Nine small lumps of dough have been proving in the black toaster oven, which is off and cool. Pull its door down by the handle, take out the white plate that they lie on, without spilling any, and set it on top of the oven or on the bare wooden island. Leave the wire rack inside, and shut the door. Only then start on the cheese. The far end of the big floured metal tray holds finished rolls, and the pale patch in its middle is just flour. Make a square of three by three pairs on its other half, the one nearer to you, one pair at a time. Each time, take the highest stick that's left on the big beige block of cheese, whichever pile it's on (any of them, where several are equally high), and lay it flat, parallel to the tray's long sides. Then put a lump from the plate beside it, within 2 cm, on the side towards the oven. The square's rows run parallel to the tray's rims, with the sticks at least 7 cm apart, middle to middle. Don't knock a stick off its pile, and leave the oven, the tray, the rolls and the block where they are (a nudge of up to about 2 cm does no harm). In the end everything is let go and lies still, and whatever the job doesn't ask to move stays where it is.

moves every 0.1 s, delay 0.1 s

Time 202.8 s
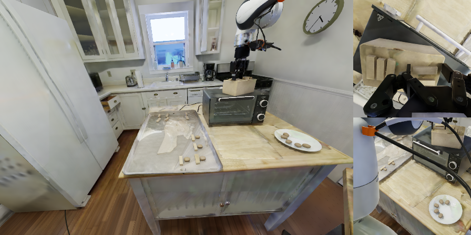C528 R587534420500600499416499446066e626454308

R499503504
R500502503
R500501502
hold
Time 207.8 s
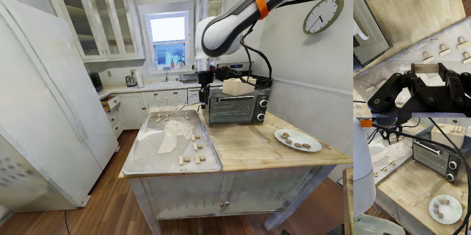C528 R528560379502600498462499408050e610455303

R472529479502486502490
R471529478501486502490
R471529479501486502490
R471529479501486502490
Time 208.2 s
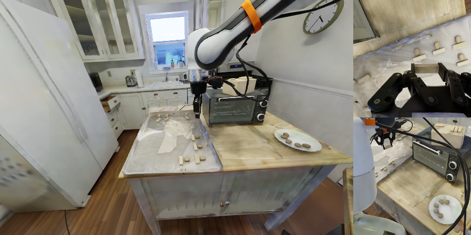C528 R518569371502600499473499404050e606458305

R470529480501486502490
R469528481501486502490
R468528482501486502490
R466528482501486502490
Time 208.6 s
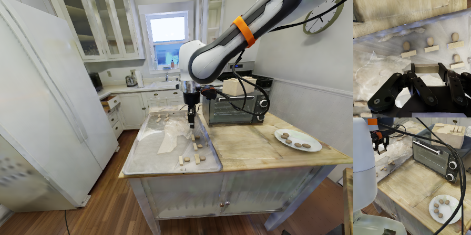C528 R510578364503600499485500401050e601462306

R466528483501486502490
R468531485500487503490
R470534487500489503490
R474534490500490503490
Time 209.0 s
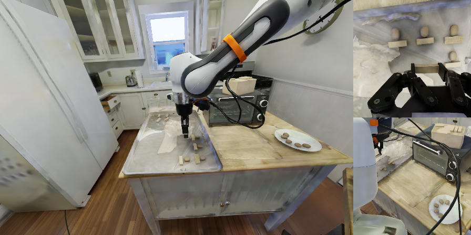C528 R501588357503600500496500400050e595468308

R480526494500493503490
R486523498500495502490
R490520502501496502490
R493518504501497502490
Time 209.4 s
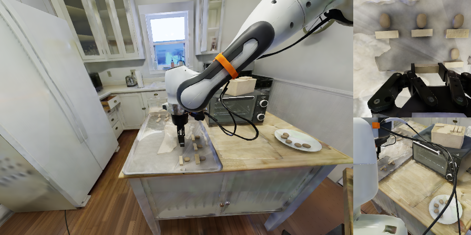C528 R497596354503600499501499400050e591473310

R494516504501498503490
R495514504501498503490
R496511504502498502490
R496509504
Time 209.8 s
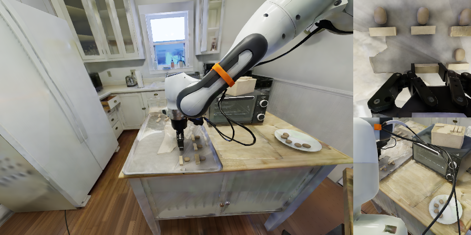C528 R496602354502600499502499400050e589476312

R496508504
R496508503
R496508504
R497505504
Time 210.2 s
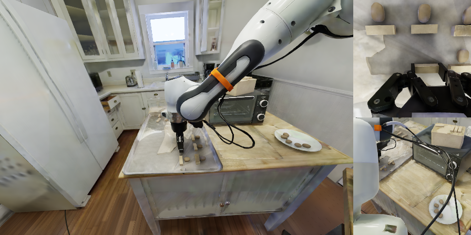C528 R496604354502600499503499400050e588478312

R497502504
R498500504
R498498505
R498498504
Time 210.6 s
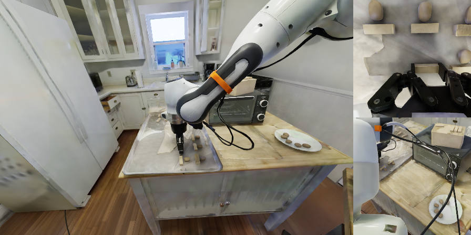C528 R495605354502600499503499400050e588479312

R499498503
R500499502
hold
R502499500
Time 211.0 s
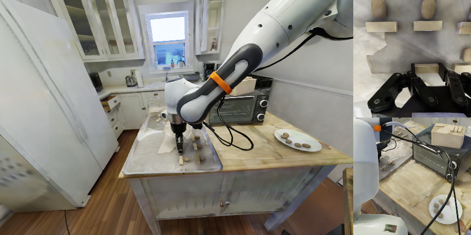C528 R495605355501600500503500400050e588479312

R502499499
R502499499
R502499499
R502499499
R502499499
R502499499
R502499499499500500514
R502498499500500500512
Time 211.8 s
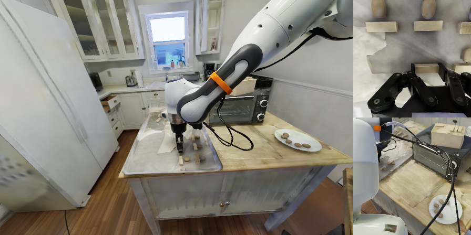C528 R495605355501600500503500400050e588479312

R502498499500500500512
R502498499500500500507
hold
hold
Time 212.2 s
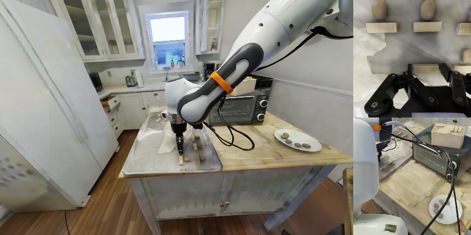C528 R495605355501600501503501400062e588478312

hold
hold
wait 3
R502479500
R504457500
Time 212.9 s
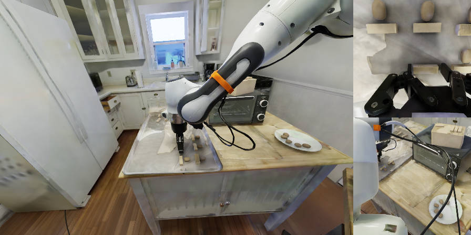C528 R495604355501600501503501400062e589476311

R518452499499503500500
R533454495498506500500
R542465491497507499500
R550480488497511499500
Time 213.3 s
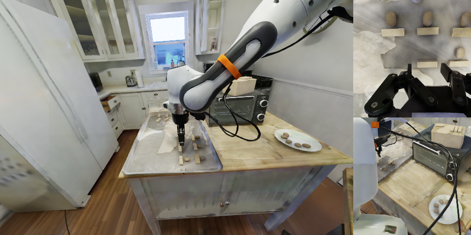C528 R500592357500600503499503400062e594469309

R552490487497514499500
R551496486497516500500
R550498487498518501500
R550498489498518501500
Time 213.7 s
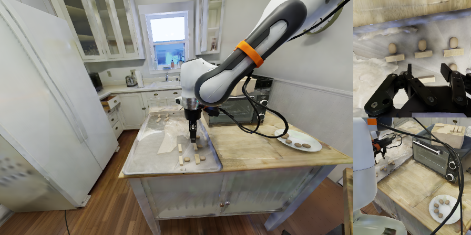C528 R515590356501600501486501401062e602461305

R549496490499518501500
R549495491499519501500
R549495491499519501500
R548495491500519501500
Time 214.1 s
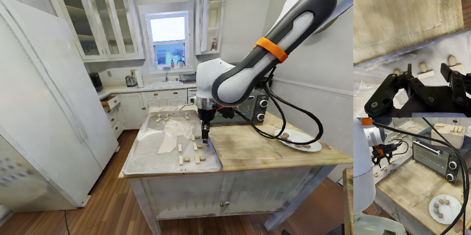C528 R531591355502600500469501405062e608455301

R547495492500518502500
R546495492500518502500
R546494492500518502500
R546494493500519501500
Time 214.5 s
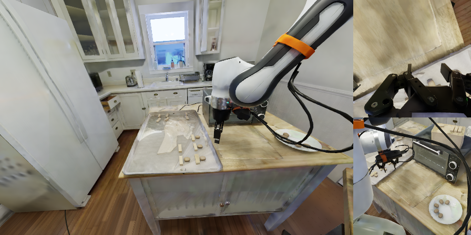C528 R546591353502600500453501412062e614450296

R545494493500519501500
R544495494500518501500
R543495494500518502500
R543495495500518502500
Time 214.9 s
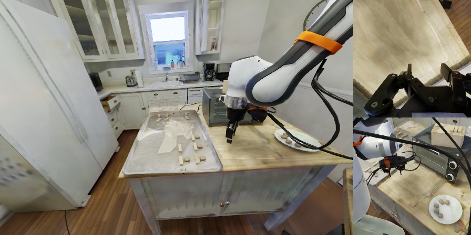C528 R559591352502600500440501420062e619447291

R543495496500518502500
R543495496500518501500
R543495497501518501500
R542495497501518501500
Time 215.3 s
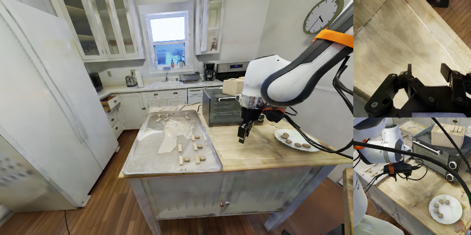C528 R576592351502600499426501433062e624444285

R542496497501518501500
R542496498501518501500
R541496498501518502500
R541496499501518502500
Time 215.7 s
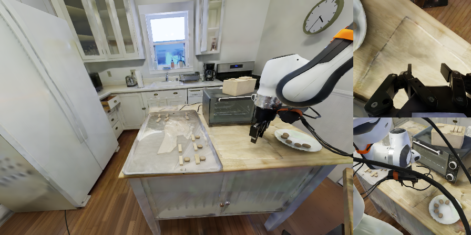C528 R591592350502600500415501447062e629442281

R542496500501518501500
R542496500501518501500
R542496501501518501500
R542496501501518501500
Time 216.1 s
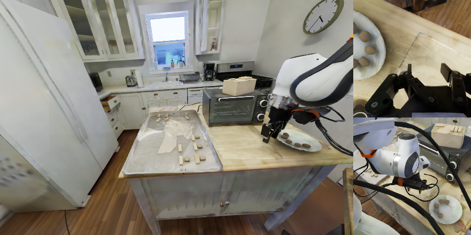C528 R606593348501600499407501463062e632441277

R542496502501517501500
R543496503501517501500
R544497503501518501500
R544497504501518501500
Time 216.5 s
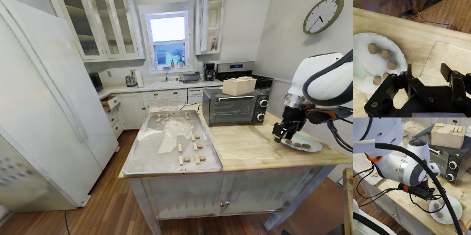C528 R620593347501600499402501479062e635440274

R545497504501517500500
R545497504501517500500
R543497505501516500500
R532497506501512499500
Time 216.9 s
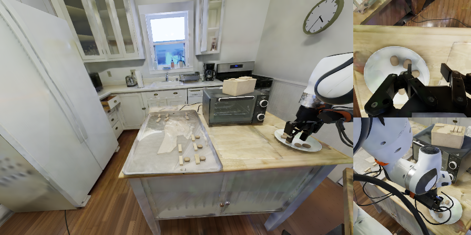C528 R633594346499600499400499497062e638440273

R528497506501507499500
R524497507501503499500
R523497507
R522497507
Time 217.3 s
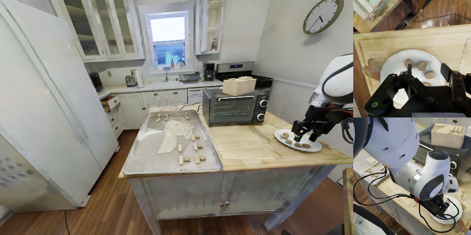C528 R641594346499600499400499505062e639440272

R520497507501499499500
R517497507
R515497507
R515497507
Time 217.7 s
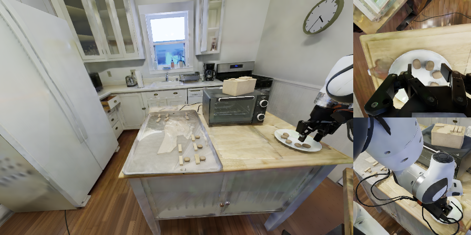C528 R645594346499600500400499506062e640440272

R515497507
R515497507
R512497508
R509497508
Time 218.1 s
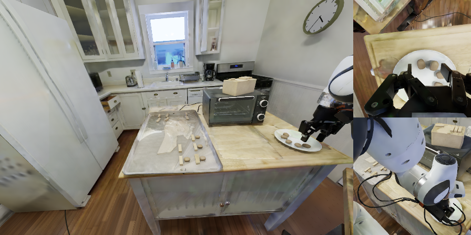C528 R647594345499600500400499506062e641440272

R507497508
R506497508
R506497508
R506497508
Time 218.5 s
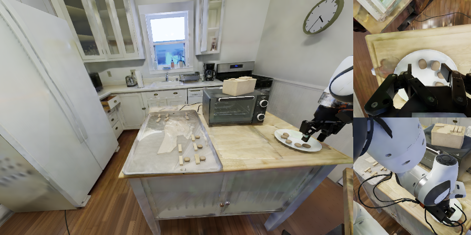C528 R648594346499600500400499505062e641440272

R504498507
R503499505
R501500502
hold
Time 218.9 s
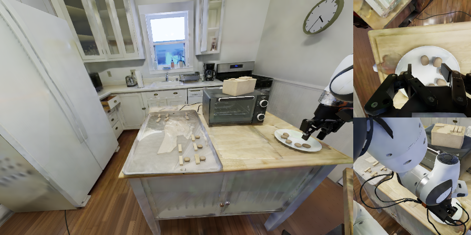C528 R649593348500600501400500504062e641440272

R499502499
R499502499
R499502499
hold
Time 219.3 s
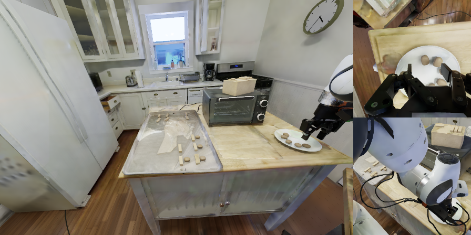C528 R649594347500600501400500504062e641440273

hold
hold
hold
hold
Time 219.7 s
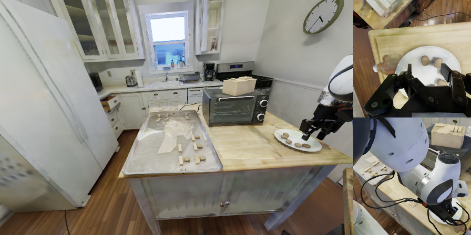C528 R649594347500600500400500503062e641440273

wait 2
R500506500500500500467
R500513500500499500467
R500517500500498500470
R500519502500497500479
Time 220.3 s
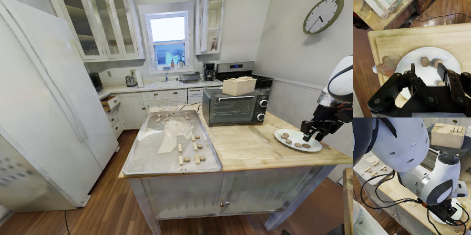C528 R649596347500600499400500503041e641441275

R499518503501497500489
R499514504
R499512505
R499511505502498500500
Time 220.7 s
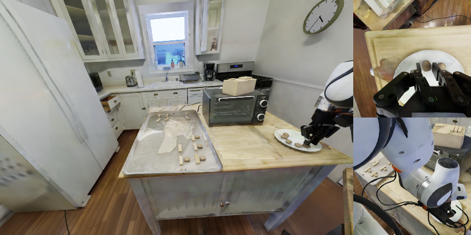C528 R649600346500600498400500501029e641442281

R499511505
R498511504502497500500
R498510504
R498507504
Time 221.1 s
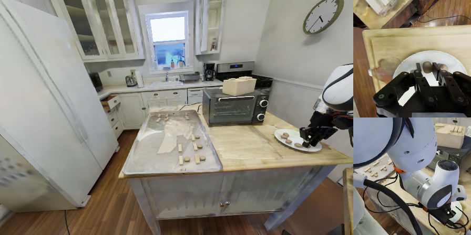C528 R649602347501600498400501499029e641442284

R499504504
R499502504
R499501503
R499501502
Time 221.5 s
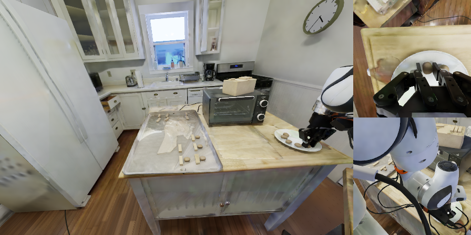C528 R649603347501600499400501498029e641443286

hold
hold
hold
hold
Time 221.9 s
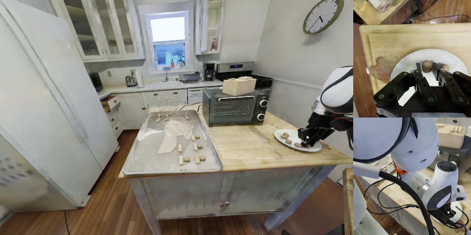C528 R649603348501600500400501498029e641443287

hold
hold
hold
hold
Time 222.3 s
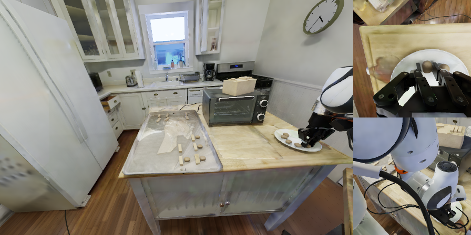C528 R649604348501600500400501498029e641443287

hold
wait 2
R500499500500500500470
R500499500500500500470
R500499500500500500473
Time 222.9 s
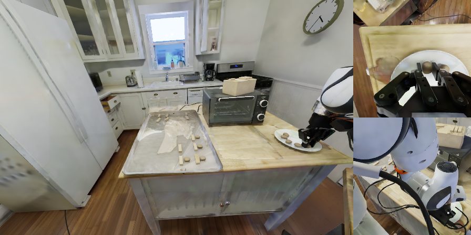C528 R649604348501600500400501498017e641443287

R500499500500500500482
R500499500500500500484
R500499500500500500484
R500499500500500500484
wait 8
R498479499
R497458499
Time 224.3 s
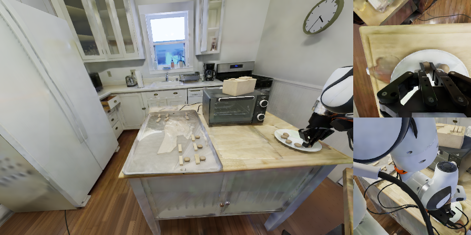C528 R649603348501600500400501498015e641442283

R484453500500497500490
R471455502501493500490
R465466501501491500490
R458481499500489499490
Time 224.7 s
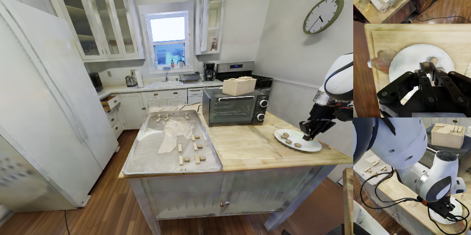C528 R645592349500600500400500494015e640440273

R455491498499488499490
R454498499499488499490
R452500500499487499490
R452501501499487499490
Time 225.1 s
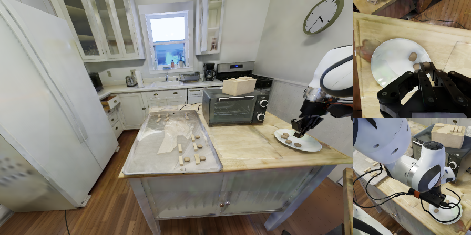C528 R632588349500600501402500479015e639440267

R453500503499487499490
R452500505499486500490
R451501507498486500490
R452502507498486499490
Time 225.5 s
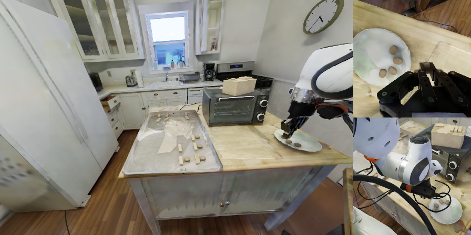C528 R616587348500600502407500463015e637440267

R452504508497485499490
R451505508497485499490
R451505508497485499490
R450506508497485499490
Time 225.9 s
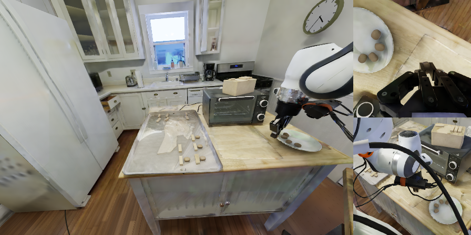C528 R602587349500600502414501449015e634440270

R449506507497484499490
R449506507497485499490
R448507507497485499490
R447507507497484499490
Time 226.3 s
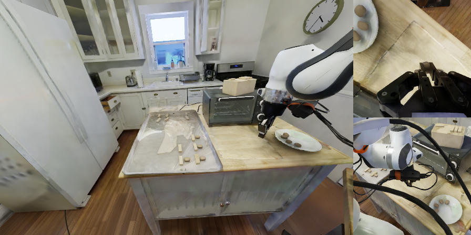C528 R588586350500600502423501436015e631441275

R449507507498485499490
R448508507498484499490
R448508507498484499490
R450508507498484498490
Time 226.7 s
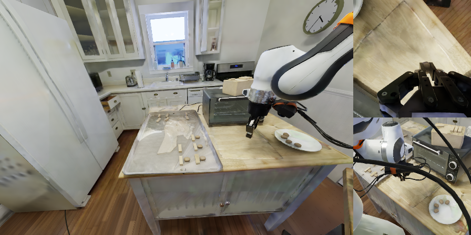C528 R574586350499600502434501425015e626442279

R449509508498484498490
R449509509498483498490
R450510509498484498490
R449510509498484498490
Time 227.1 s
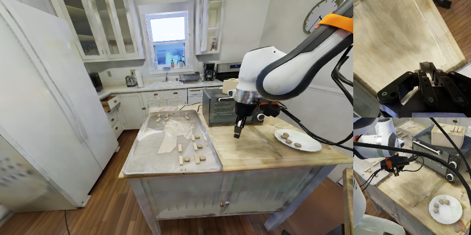C528 R560585351498600501446500416015e621444284

R448510509499483497490
R449510508499483497490
R448511508499483498490
R447511508499484498490
